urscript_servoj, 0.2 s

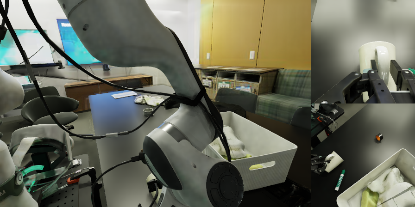R joints -36 31 11 -129 49 123 24, 435 -38 98, 2 77 -64, 100 -3 -1, 27. Camera 278 -429 508, 34 89 -30, 93 -37 -6
servoj([-0.6308, 0.5425, 0.1845, -2.2557, 0.8515, 2.1491, 0.4139])
rq_move(176)

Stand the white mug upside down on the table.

rq_move(255)
